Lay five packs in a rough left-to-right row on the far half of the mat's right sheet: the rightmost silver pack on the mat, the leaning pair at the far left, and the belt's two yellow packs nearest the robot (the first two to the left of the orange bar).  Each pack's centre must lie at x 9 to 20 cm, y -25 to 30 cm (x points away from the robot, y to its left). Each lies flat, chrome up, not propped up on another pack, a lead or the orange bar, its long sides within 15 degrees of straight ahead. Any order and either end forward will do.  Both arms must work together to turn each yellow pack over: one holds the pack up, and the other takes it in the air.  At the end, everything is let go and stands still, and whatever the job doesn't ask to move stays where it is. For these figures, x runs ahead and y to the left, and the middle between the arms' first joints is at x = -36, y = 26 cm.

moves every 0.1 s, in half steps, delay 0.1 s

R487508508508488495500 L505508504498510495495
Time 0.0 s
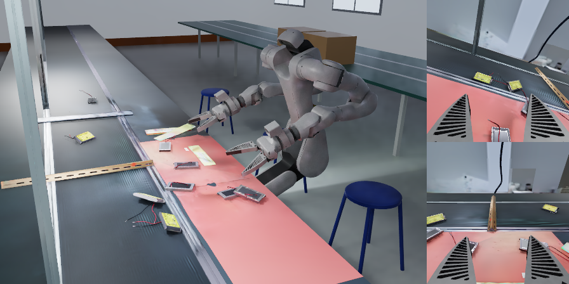C520 R475661758413537468465499594119e631621797 L518659637412536469459471586119e668618704

R475516516519478488500 L508514507496520488495
R465514513522474487493 L507512511495526485492e523514419
R464512510519472488493 L504508512494526487495e523512406
R462510510519472488493 L503514514494528487493
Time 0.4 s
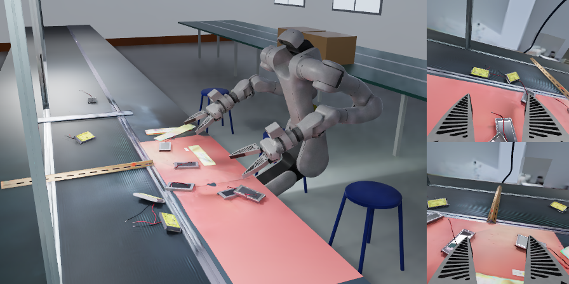C520 R470666763424551460449490585112e615635807 L521663637412544481470478593109e670620694

R462512512521472489500 L503514514494528487495
R461512514521470489495e352520602 L504514512495526485493
R462514516522472487500 L506514513497526486495
R463516521524472487495 L504514512494526487493e500498411
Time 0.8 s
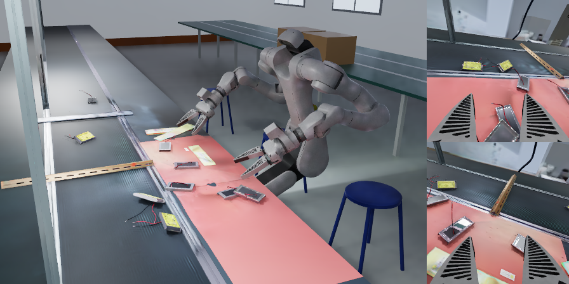C520 R464670766438564455432485572105e587642825 L523666640415553496486483598098e671622678

R463514521524472487500 L507514511494526487495e501488404
R465516521524472487494 L509518510495526485493
R464514523524472487500e395424566 L509518510495526485500
R465512521523472489495e401416556 L507516509495528485500
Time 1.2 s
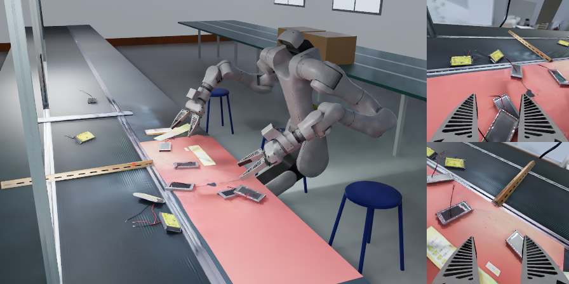C520 R458674770453576455419483557098e566635838 L525669641420560508500487599089e670621663

R462514522523470489500 L510516508495528485500e485462405
R467518520524470487495 L508516507492526487500e484452409
R464516523524472487500 L512518509493526485500
R461512524524472487500 L513518511495526485500
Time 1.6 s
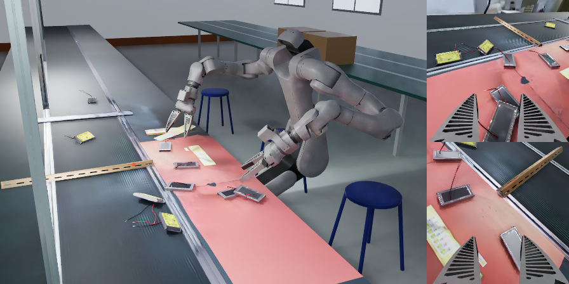C520 R452679775472587461407485534091e546616845 L527673643431569520519491598088e666613644

R459510525523472489500 L512518509495526485500
R458506521523472489500 L511518504493526485500e463444425
R458506521523472489500 L511518504493526485500e458438427
R436476519521472495500 L512518509495526485500
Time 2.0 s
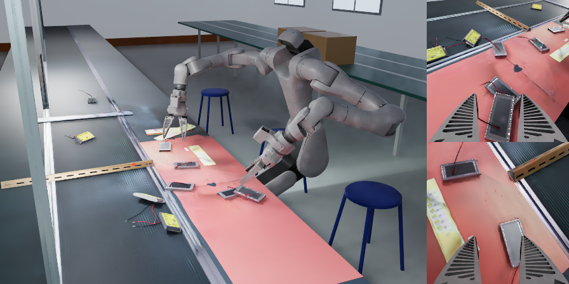C520 R450687781490595472401494514091e530605844 L529676644443577529536492593088e660604630

R431472513520470497500e412526449 L510516508495524485500
R437470503516472497500e421514454 L506512502495516490500
R439468497516472497500e419486458 L506510502498512495500
R441464498515476499500e426462465 L508512503498510495500
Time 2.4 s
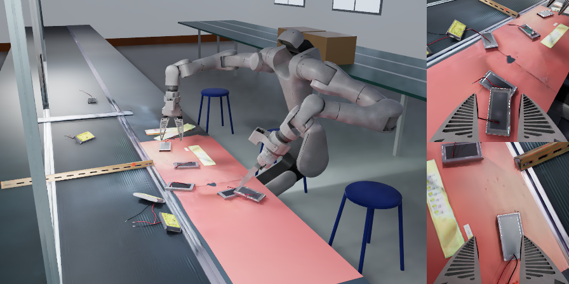C520 R446690784499598480400499502091e521605839 L531679645452581533546491588088e653597621

R442462500513480500500e434452470 L507512505498508495500
R444460501509484503500e449452477 L505510504499506496500
R447458500504490506500e464464483 L505510504
R448458496501494509500 L503510503
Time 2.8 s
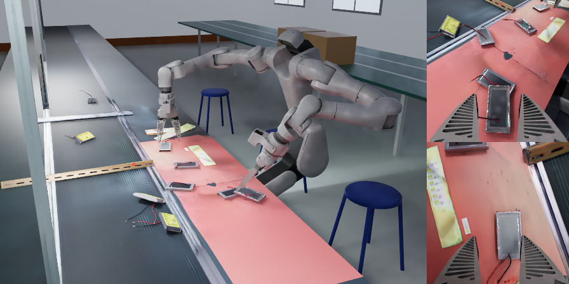C520 R442688785503599486400502493091e513602836 L532681646456583535550491586088e651595619

R468480499500498506500 L503510503e503490499
R488500504 L504510501e503490499
R494504504 L506508502
R497502501 L502504501
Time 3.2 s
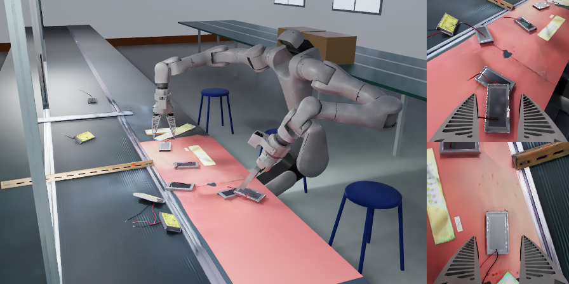C520 R438686785501599486400500492091e511600834 L532682646456583535550490586088e651594619

R497502501
hold
hold
R501522498 L500520500
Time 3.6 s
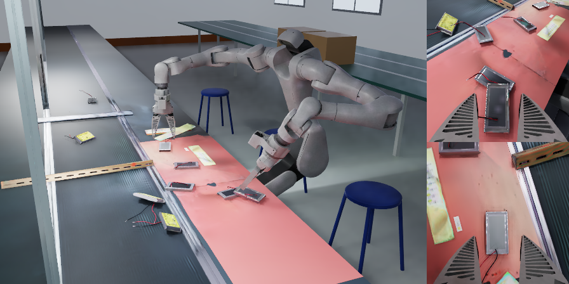C520 R437686785501599486400500492091e511600834 L532682646456583535550490586088e651594619

R503540497 L499542502499502502500
R510546497501498498493 L501542503
R510542495499498497493 L501536503
R508532495499498497491 L500528500500502500491
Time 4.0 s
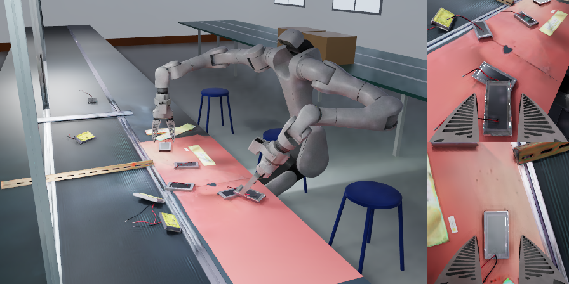C520 R437693785500599486400499491084e512602834 L532690647456583535551491586088e650595619

R508526496499500497494 L501522498500502500491
R505518498498500499492 L500514500500502500490
R505514498499500497494 L500510500500500500495
R504508499501500498467 L500504500500500500468
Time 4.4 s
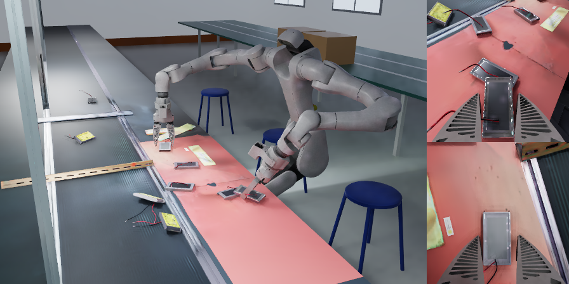C520 R437697785501599486400499491072e512603834 L532694647456582536552491585072e650595619

R505504498501500498470 L500502500500500500471
R504502499500500500486 L500500500500500500484
R504502499500500500486e499492502 L500500500500500500484
R504502501500500500486 L500500500500500500484
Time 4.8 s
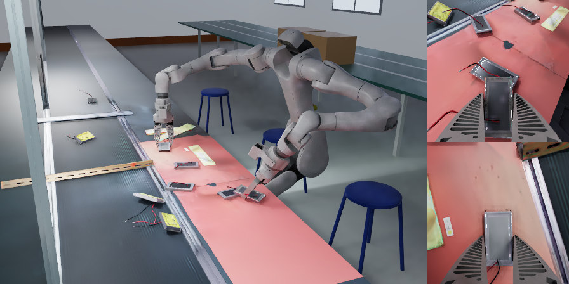C520 R438697784500599486400499491057e511603834 L532694647456583535551491585059e650595619

R502490501 L500488500
R504478501 L500476500
R502448501 L501450503
R497424501 L503428503
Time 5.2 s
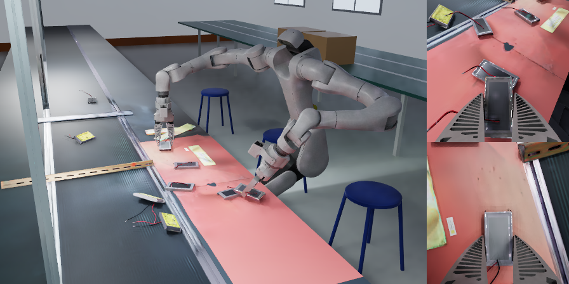C520 R439693784502599486400500490057e512601834 L532689646456583535551491585059e650595619

R493448502 L501454504
R495482502 L501488504
R499496504
R499496504
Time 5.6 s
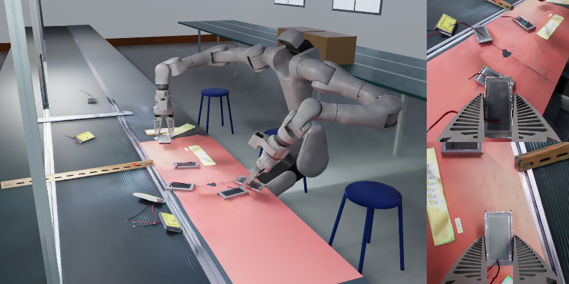C520 R439687784501599486400500490057e511599835 L532683646456583535551491585059e651594619

R499496504
R499498504
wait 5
R493496508501510498490 L478482513498494499490
R485492518501522498490 L459466525497488497490
R488492510500516500490 L463470514496492499490
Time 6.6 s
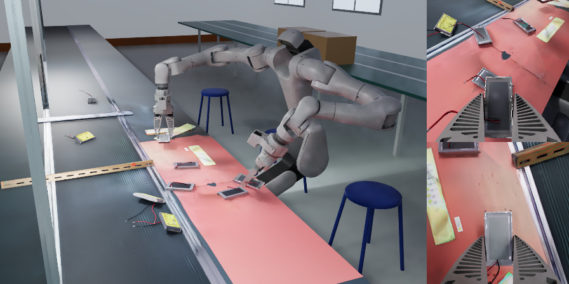C520 R437685787500599487400500498057e511599835 L530680651456583534547489588059e647596618

R494496504498520499490 L452480510493488502490
R492498504497530501490 L442488526494482498490e428506463
R494498504498524499490 L441478510493488502490e435470463
R500502506499524497490 L439488510492484499490e423438459
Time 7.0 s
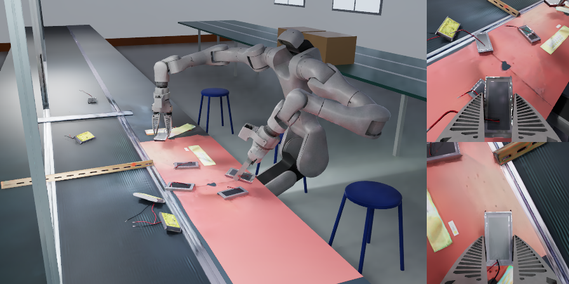C520 R435684789497599486401499514057e511599834 L522678656455584529539489591059e636597612

R496502505498530499490 L435496521492480499490
R496502505500524500490 L442496513492484499490
R500504506501524498490 L441494510492486499490
R499504504499530497490 L436496524494482498490
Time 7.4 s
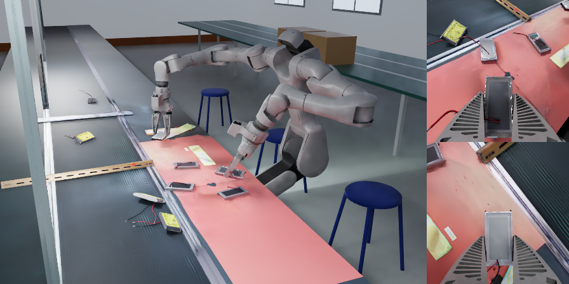C520 R433684790495599487406499533057e510598834 L512679663455586523528489595059e621587606

R499504502499524497490e493490495 L439488510493484502490
R498506506501524498490e493490495 L412468519492482505490e397594473
R483490505499530504490 L390460533491476507490e363594474
R490496503499524502490 L394456545491482507490e355544477
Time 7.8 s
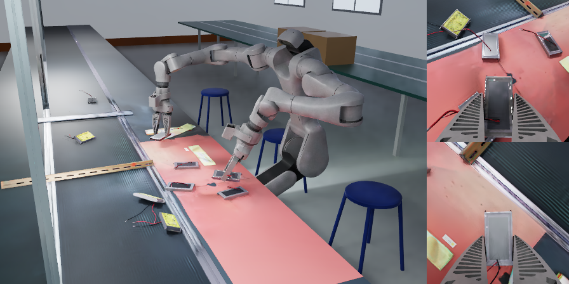C520 R432684792492599488414499552057e509598833 L508683664457589516516490598059e608587603

R499506508501524498490 L387452555491482507490e320462479
R498508506499530497490 L384454551488478504490e281378495
R502510507501524498490 L393456536486478503490e291352507
R504512508501524496490 L392462527483472500490e266310536
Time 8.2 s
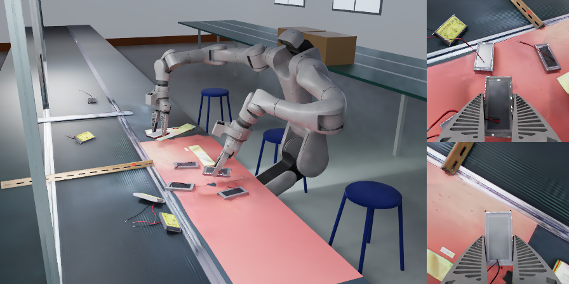C520 R430683794489599490425499566057e507597832 L498682676456588517511486598059e589589601

R502512507499530496490 L386466516477466498490e251282571
R471478504498526506490 L393472489473466499490e276286585
R463472502499524508490 L389480466465462498490e284282615
R485496505499530502490 L379484452462458499490e305298640
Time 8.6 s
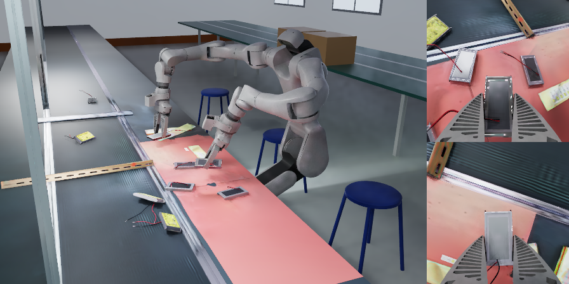C520 R432687795491599492439501579057e505593831 L490681691459590517502482598059e564575608

R477490504499524504490 L384480443464464504490e356338633
R487502508501524503490 L390482469475472510490e398406618
R494510504500530500490 L418508515489480507490
R497514508501524498490 L458524523496488501490
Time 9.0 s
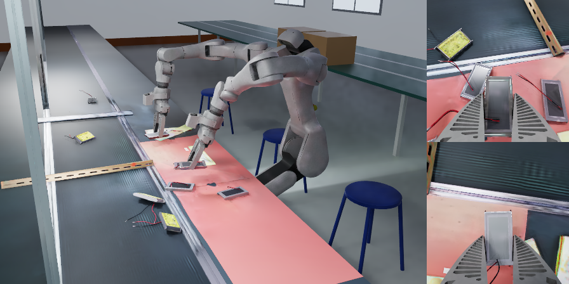C520 R429686797488599494457500590057e504592830 L471681685458590493480498598059e541557627

R493522508500518500490 L481544517499490497490e458508557
R492532505500518500490e502496501 L486558510499488497490e460514558
R498540506500512500490e502496501 L485546505497494501490
R481520493498504506490 L496540505
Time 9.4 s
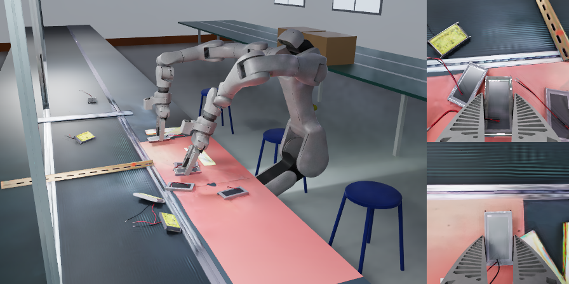C520 R428692799488599496467499594057e504593830 L468691688460591489474500597059e533559637

R493522491 L500530500
R500526500 L498522499e488486534
R501520498 L496514499e488474540
R501516498 L485498501
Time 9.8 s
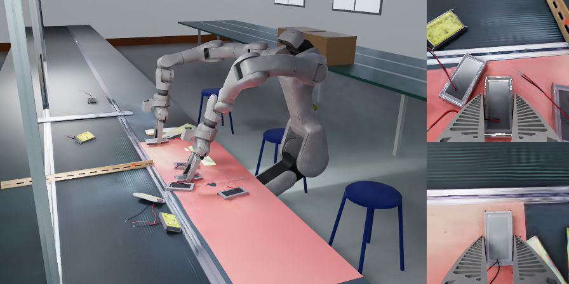C520 R427695798486599495467500594057e504593830 L470696688460591490474500597059e530560642

R500510500501500498516 L490498498499500502514
R500506500501500498516e496492499 L496500499499498502514e498494510
R502506501500500500513e500490500 L497500497499498502512e499494508
R490494492 L496498499
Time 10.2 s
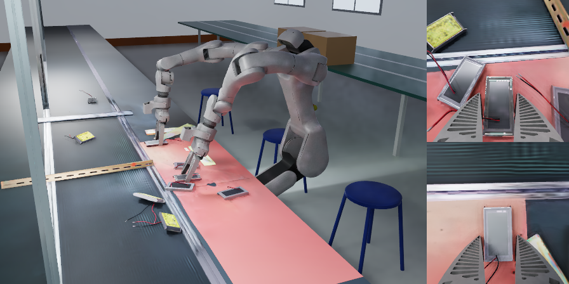C520 R428697799488599496467499594071e504593829 L469696688459591489474500597071e529558644

R494496494
R503504499
R504504501
R503490499 L498488499
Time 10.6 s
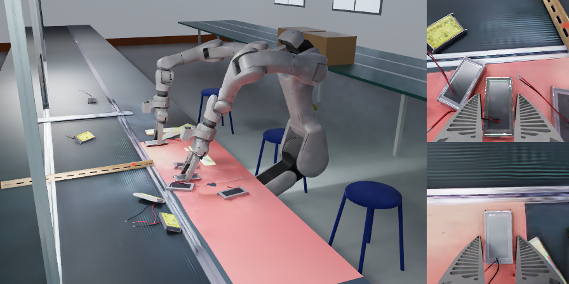C520 R427697798487599496467500595071e504592830 L468696688459591489474500596071e530557644

R499474497 L500476500
R501448503 L498448499
R502426501 L498426499e525438494
R499450502 L496448499e519454500
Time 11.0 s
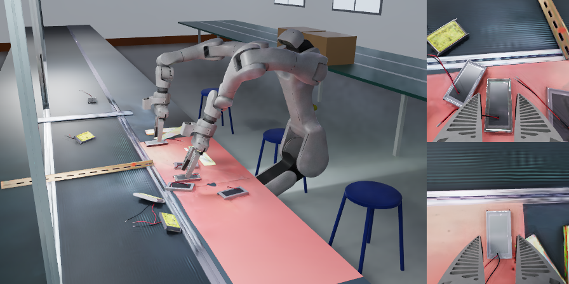C520 R427688798487599495468500595071e504590830 L469688688460591489473500596071e531553644

R499482502 L494476500
L500496500
hold
hold
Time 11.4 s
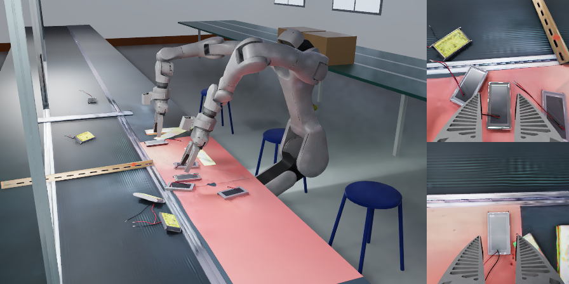C520 R427685798486599495467500595071e504589830 L468685688459591489473500596071e533548644

hold
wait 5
L521478484501498498500
L541456468501494498500
L550462456500492500505
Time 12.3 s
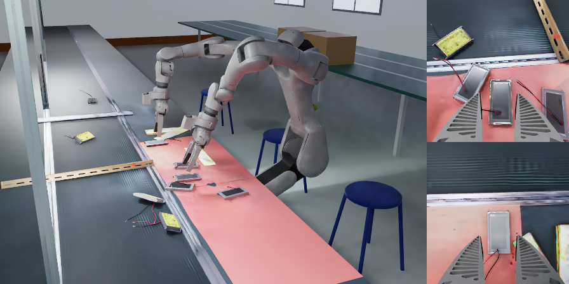C520 R427685798487599495467500595071e504588830 L473681686461591489472500596071e536546641

L551480453499492502505
L545488457499494502500e531472479
L545490459500494500500e530472481
L547490458500494500500
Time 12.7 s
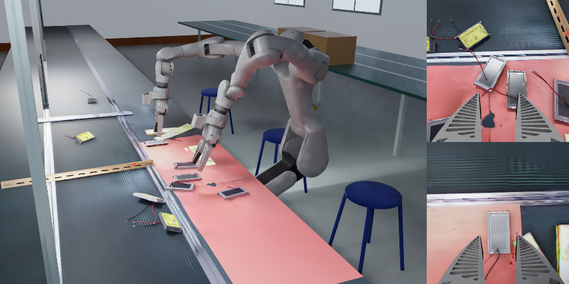C520 R427685798487599495467500595071e504588830 L484679677462591487468500595075e543541634

L544494461501494503500
L544494461501494503508
L548494460500494500508e533476484
L543494463500494500500e531474492
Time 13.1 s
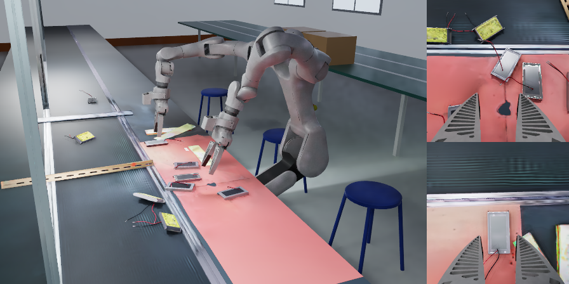C520 R427685798487599495467500595071e504588830 L496680668463592486464500593082e550538629

L541492462501494503500
L545492459501492503500
L541492464501492503506
L535494468501492503506e527480497
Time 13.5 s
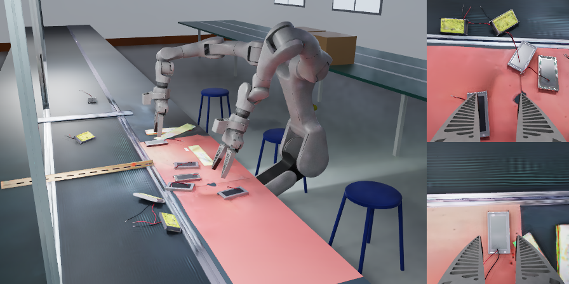C520 R427685798487599495467500595071e504588830 L506679660464592484460500591085e556534626

L532496471499492502500e518482502
L527498472499492502500
L514500484
L509502488500496500500
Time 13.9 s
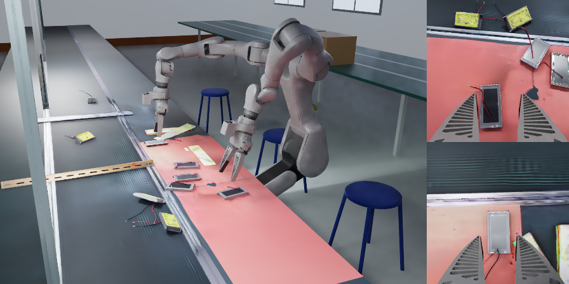C520 R427685798487599495467500595071e504588830 L513680655465592483455500589087e559532625

L514506486500494500500e495498507
L511506487e492496510
L506508489499496502500
L505510491
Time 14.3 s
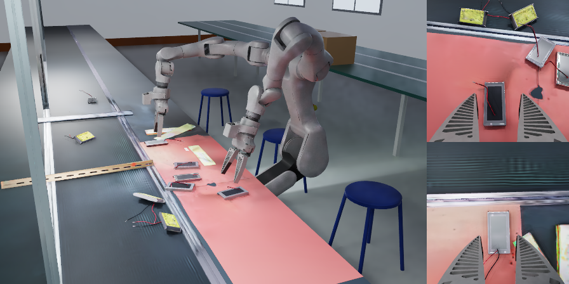C520 R427685798487599495467500595071e504588830 L515681652466592482452499588087e559532625

L508512495500498500500
L506510496
L503510497
L503510497
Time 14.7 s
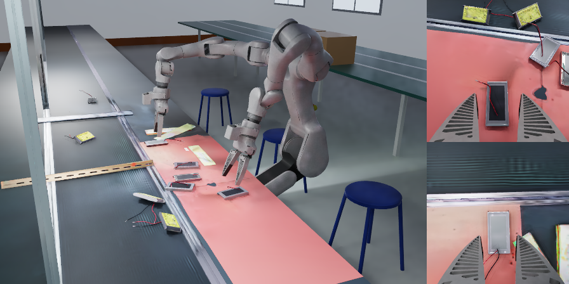C520 R427685798487599495467500595071e504588830 L516683651466592481451499587087e558534625

L503512497
L501512498e481506512
L501510498e483502513
L501504496
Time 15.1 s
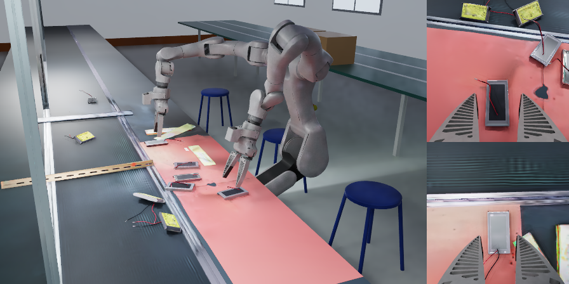C520 R427685798487599495467500595071e504588830 L517685652466592482451499587087e556535626

L501502496
L499502496
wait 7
L502520501
L502540501498498499500
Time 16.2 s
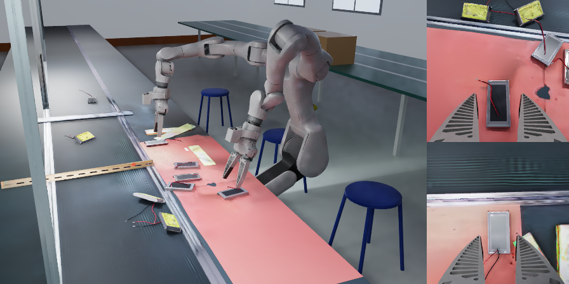C520 R427685798487599495467500595071e504588830 L517686651465592481451499587087e553537627

L506546502
L507542505
L506532502501502498491
L503524503501502498491
